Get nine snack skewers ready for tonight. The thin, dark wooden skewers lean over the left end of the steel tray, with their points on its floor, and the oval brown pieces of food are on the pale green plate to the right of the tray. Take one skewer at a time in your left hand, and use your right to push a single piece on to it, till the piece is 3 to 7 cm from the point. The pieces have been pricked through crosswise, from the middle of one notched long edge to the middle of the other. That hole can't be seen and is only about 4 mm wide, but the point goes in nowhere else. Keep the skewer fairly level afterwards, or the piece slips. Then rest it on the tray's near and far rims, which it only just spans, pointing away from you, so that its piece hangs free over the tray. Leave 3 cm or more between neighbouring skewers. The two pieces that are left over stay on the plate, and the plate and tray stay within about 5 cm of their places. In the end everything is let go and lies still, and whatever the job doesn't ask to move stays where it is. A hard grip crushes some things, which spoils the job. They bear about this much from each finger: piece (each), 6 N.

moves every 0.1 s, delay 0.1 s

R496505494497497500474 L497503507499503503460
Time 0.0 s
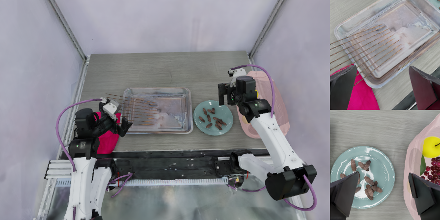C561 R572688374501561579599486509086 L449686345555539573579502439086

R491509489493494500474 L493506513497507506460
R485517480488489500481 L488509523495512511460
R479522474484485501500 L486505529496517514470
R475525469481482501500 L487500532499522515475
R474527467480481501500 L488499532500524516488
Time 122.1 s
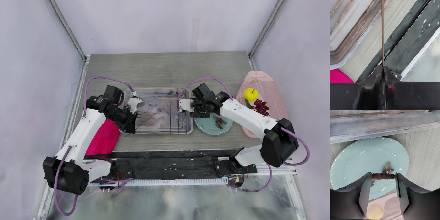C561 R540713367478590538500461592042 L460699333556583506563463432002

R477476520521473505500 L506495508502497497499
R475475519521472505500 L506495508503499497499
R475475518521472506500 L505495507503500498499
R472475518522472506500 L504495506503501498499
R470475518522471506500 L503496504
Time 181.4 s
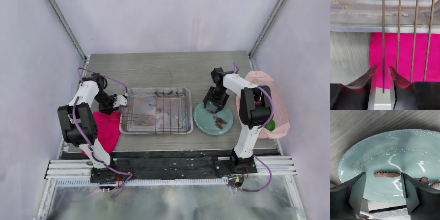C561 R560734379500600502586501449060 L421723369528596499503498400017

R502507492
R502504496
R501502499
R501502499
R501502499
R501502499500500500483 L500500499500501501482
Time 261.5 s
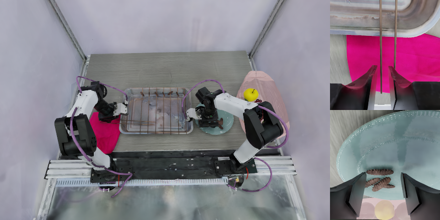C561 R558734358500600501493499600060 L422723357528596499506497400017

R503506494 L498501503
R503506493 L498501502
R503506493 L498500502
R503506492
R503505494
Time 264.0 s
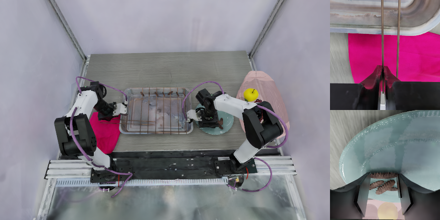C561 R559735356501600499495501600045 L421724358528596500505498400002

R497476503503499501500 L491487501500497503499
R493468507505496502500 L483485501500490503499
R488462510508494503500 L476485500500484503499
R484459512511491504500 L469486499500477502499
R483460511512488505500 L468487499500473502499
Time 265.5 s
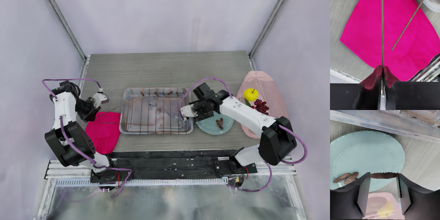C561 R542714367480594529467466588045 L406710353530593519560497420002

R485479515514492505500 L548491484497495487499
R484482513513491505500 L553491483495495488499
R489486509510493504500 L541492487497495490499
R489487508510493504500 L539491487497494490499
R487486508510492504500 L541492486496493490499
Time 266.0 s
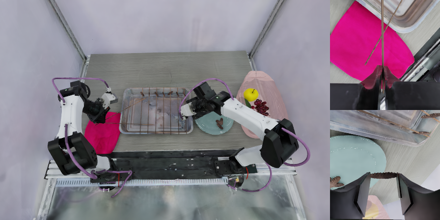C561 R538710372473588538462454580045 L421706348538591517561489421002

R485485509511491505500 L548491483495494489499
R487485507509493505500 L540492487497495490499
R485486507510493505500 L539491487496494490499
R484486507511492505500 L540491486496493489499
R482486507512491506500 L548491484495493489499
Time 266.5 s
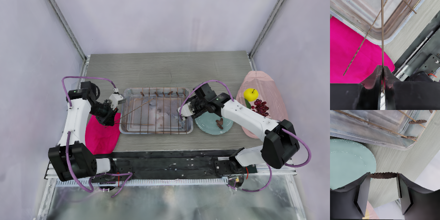C561 R534709374467584543458446573045 L434704344544589513563480425002

R485486506510493505500 L540492487496495490499
R484486506510492506500 L539490489497494490499
R482486506511492506500 L539491491497493490499
R481488505511492506500 L542491490497493490499
R482488505510493506500 L539491492498494490499
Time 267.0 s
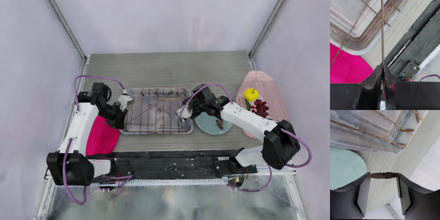C561 R530709376461579547454439565045 L447701338549587508563471428002

R482486506510493506500 L532491495498494490499
R483487506510493506500 L528493498499494491499
R484489504510493505500 L526494499499495492499
R485490503509494505500 L524494499500496492499
R486490503508495504500 L520494500501497492499
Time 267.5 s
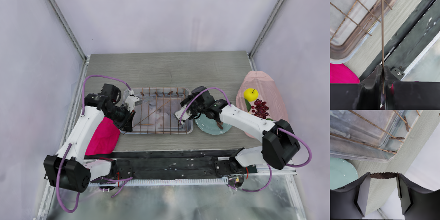C561 R526709377454574550453433557045 L457699334553585507565465432002

R487489503507496504500 L518495501502497493499
R487489503507496504500 L514496501502498494499
R487492503507495504500 L512496502503499494499
R486494503507495504500 L508497504503499495499
R488494503506495504500 L508497504503500495499
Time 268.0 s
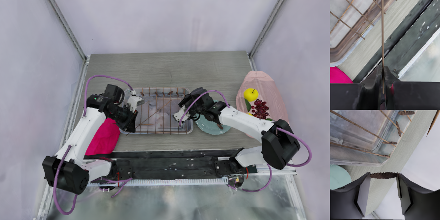C561 R522708378450569552452428551045 L460698333554584507566463435002

R490494502505496503500 L507498504503500495499
R492495502503497502500 L507498504503500495499
R494495501502498502500 L507498503503500496499
R495496501 L505497502502500497499
R495496500 L503498502
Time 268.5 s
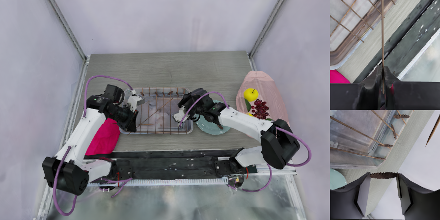C561 R521708379447567553452426547045 L462698334557582509565462434002

R496497500
R497497500
R498499500
hold
hold
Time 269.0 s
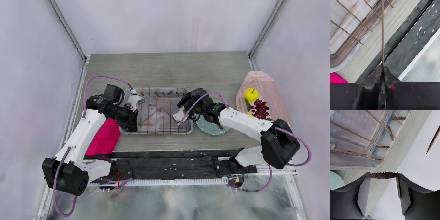C561 R520707379446566553453424545045 L462698335558581509564461434002

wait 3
R490491502500501500500
R480483504499502500500
R471473506499503500500
R469463510500505502500
R481470509500507501500
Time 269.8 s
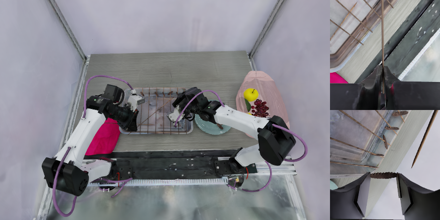C561 R512703379444566551452424544045 L462698335558581509564461434002

R493483506499507500500
R503494503497506498500
R506497503498505498500
R505494504499505499500
R504492504500504500500
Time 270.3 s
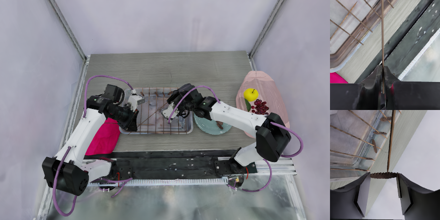C561 R507700379445566551453425546045 L462698335558581509564461434002

R504491504500504500500
R503491504500504500500
R502492504500503501500
R502495503
R502499501
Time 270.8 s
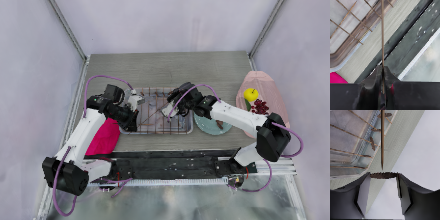C561 R507698380446565553454424547045 L462698334558581509564461434002

R502500501
hold
hold
hold
hold
hold
R500499499
R500500498
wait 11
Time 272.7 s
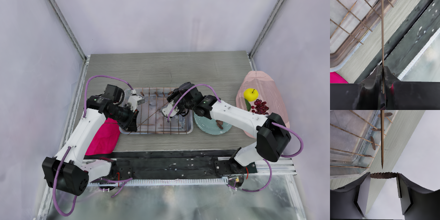C561 R508698380446566553454425547045 L462698334558581509564461434002

hold
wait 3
R499501499
R499501498
R497501497
R496501496500499499500
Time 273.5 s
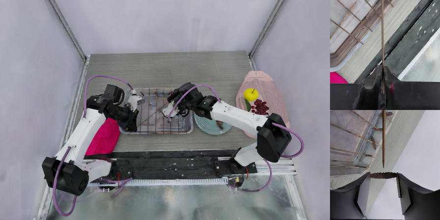C561 R508698380446566553455425548045 L462698334558581509564461434002

R494500494500498500500
R493500494
R493500493500497500500
R492500493500497500500
R492500492500497500500
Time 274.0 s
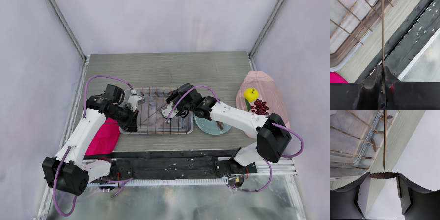C561 R507698378446566552454425547045 L462698334558581509564461434002

R492500491500496500500
R491500491
R491500491500499500500
R490500491
R490500491
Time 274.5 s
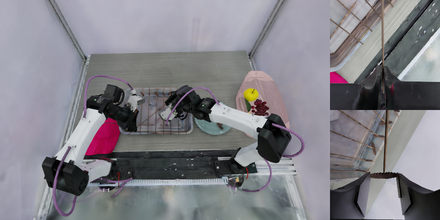C561 R505698376445565552453424546045 L462698334558581509564461434002

R490500491500501500500
R488501491
R488501491
R487501491
R487501492
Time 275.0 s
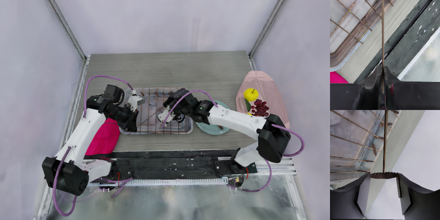C561 R503698374447565554454424546045 L462698334558581508564461434001

R485501491499499500500
R484501490
R483501490
R483502491498499500500
R482501491
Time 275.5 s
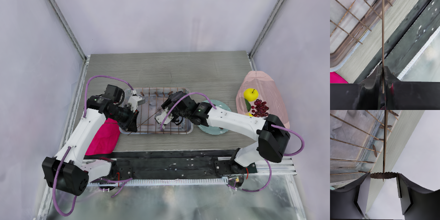C561 R502697371447565555455424546045 L462698334558581508564461434001

R482501492
R481500492
R483500493
R486500495
R489500497
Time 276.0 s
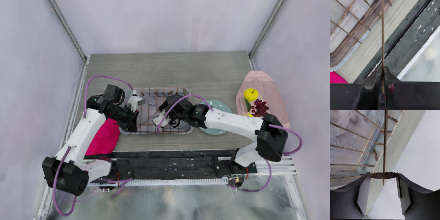C561 R499698369447565555455424546045 L462698334558581508564461434001

R490500499
R490500499
R490500499
R491500498
R495501498
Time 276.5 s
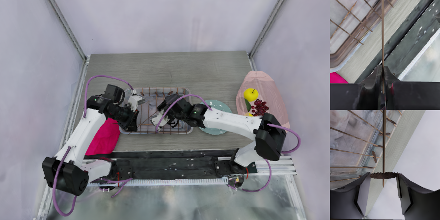C561 R497697369447565555455424547045 L462698335558581509564462434001

R499501498 L500500497
L500500497
R501502500 L500500496
L500500496
L500500497
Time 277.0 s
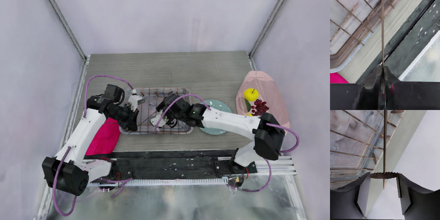C561 R496697368447565554454424547045 L462698335558581510565462434002

L500500497
L500500497
L500500497
L500500497
L500500498
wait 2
R501499501501501500516
R501499500501501500516
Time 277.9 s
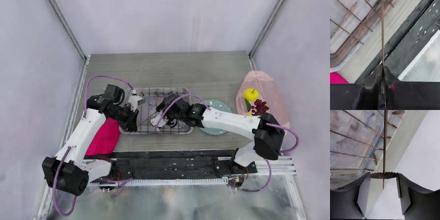C561 R496698368446566553454425547047 L462698334558581509565462434002

R504495497501501500512
R507492495
R515487489499503501500 L499501502501498500499
R523481484498504502500 L498503504502495502499
R532483484495510505500 L494507510505488504499
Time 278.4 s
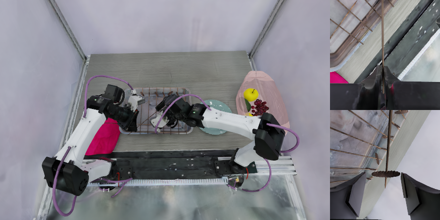C561 R497698367448567552453426548060 L462698334558581509565461434002

R538491485491514507500 L491511515507481507499
R543507488487519507500 L486516520509475509499
R547522489483521506500 L485518524509472511499
R550527491481523506500 L484519528510470511499
R550525491481523507500 L484519530511469512499
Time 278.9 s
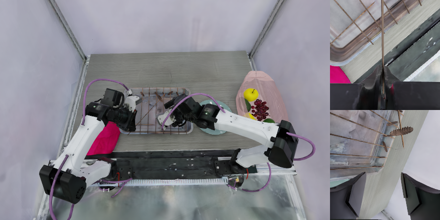C561 R508694363450568554469428562060 L459701337548584524579471446002

R548522490481523509500 L483518531512469512499
R546522488481522509500 L483516532513468512499
R545523486480522509500 L482515533513467511499
R543524485480521509500 L481514533514467511499
R543525484480521509500 L481515532514468510499
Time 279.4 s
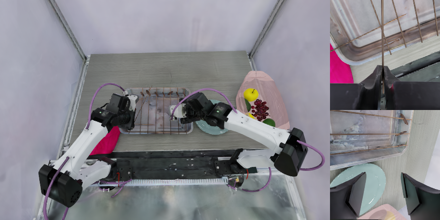C561 R525699363458573553497440580060 L455708344526587543594487470002

R542525484480521510500 L481516531513469510499
R542525484480521510500 L485523525510474508499
R541525483480520510500 L489530519507479507499
R539525482480520510500 L493533513505486505499
R538525481479519510500 L496533510503490503499
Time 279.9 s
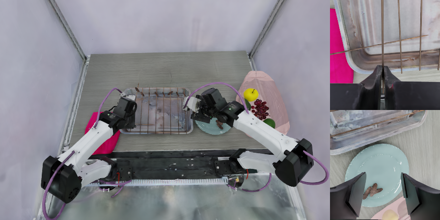C561 R541704361463579549528459587060 L452716349505585552600498493002

R537524481479518510500 L497527509503492502499
R534524480480517510500 L498521509503494501499
R523520481484512508500 L498513509503494501499
R518519480486509507500 L498509508503495501499
R515516482487508507500 L497508507503495502499
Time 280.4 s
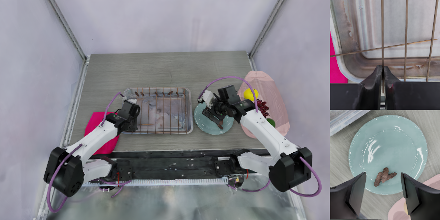C561 R555709359466584543552479583060 L452724349502587550600499497002

R516516483488508506500 L497508506503496502499
R515516484489507505500 L496508505502496502499
R508515484490504504500 L496508504502496502499
R507515484491503504500 L495507504502496502499
R506515485491503504500 L495506504503496502499
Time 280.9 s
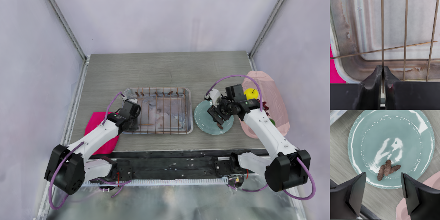C561 R560711358466585540561489578060 L453725350502587550600499498002

R508515486491504504500 L495506504503496502499
R508516485491504504500 L495506503503496502499
R507516485490503504500 L495505503502497502499
R504516485491502503500 L497502503502497502499
R501514486492500502500 L498500503
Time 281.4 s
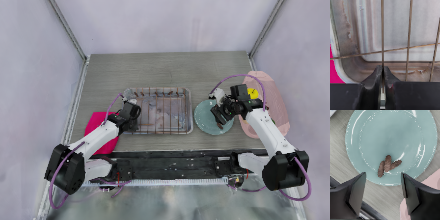C561 R564712358465586538567494574060 L452727350500586551600499500002

R499512487494499502500 L499499502
R499511488495499502500
R499511488495499502500
R499511488495499502500
R499509490496499501500
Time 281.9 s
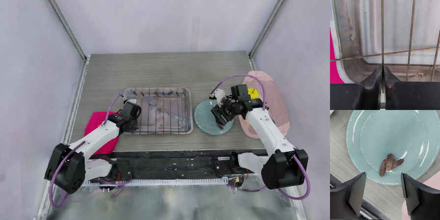C561 R564713356465587536567497574060 L451726351499585552600501502002

R499505493
R500502497
hold
hold
hold
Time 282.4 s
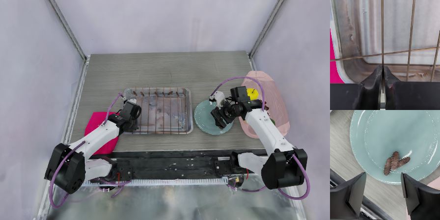C561 R564716354464587532567501574060 L451726351499585552600501502002

hold
R501500501499501499480 L500500499500501500517
R502502502498502497480 L500501499500501500517
R503504502495503495485 L500500499500501500514
R504505504493505493500
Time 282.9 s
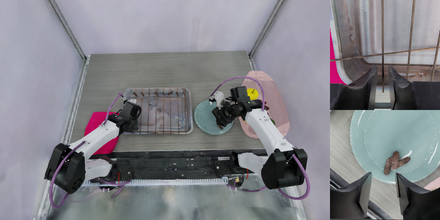C561 R564716354464588532567501574041 L451726351499585552600501502017

R505506505491506491500 L500495499
R504502508492507490500 L500489499
R505500511493508489500 L500479499
R506500511493509489500 L501469501
R507501510493509488500 L501465504502502499500
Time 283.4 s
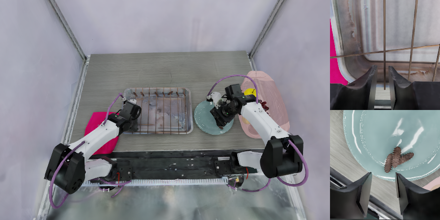C561 R565720353473594521570504571041 L451725350498586550600502502017

R507501510492509488500 L500468503501504499500
R506501510492508488500 L494478499498510501500
R506502510492508488500 L490484498497516502500
R506502509492508488500 L485489499496522502500
R506502508492508487500 L484490501497527502500
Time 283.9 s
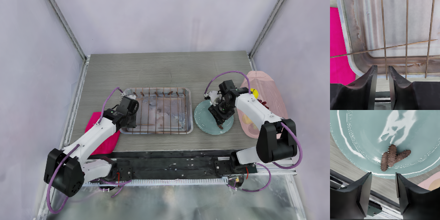C561 R567723355485598511576504565041 L450718350501587549600502494017

R506501507492508488500 L485491502497531502500
R506501507493508488500 L488491502498533502500
R506500506494507489500 L489491503498534502500
R505499506495506490500 L489492503498535502500
R503497505497504492500 L488494503497535502500
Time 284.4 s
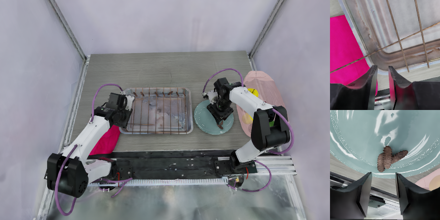C561 R568726357495600501580503559041 L442717350511590542593505465017

R502496505499503494500 L488496502496535502500
R501495505501502495500 L488497501496535501500
R501495505501501496500 L489496500496535501500
R501495505501501496500 L489495500497535500500
R500496505501501497500 L489496500496535500500
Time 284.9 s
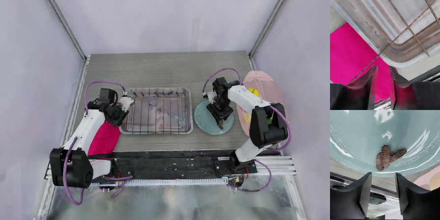C561 R568726357499600499582501557041 L435717351520593531575506434017

R501498503 L488496499496534500500
L488497499496534500500
L488497497496534500500
L489496497496532499500
L494496497496525498500
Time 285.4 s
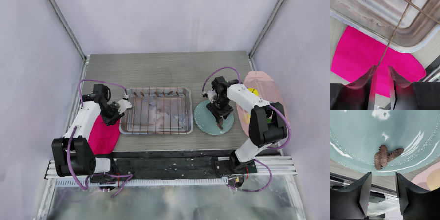C561 R569725358502600499582499557041 L428717352524595517547504412017

L496496496496522498500
L497497496496520497500
L496497496496519497500
L496497496497516497500
L496497496497515497500
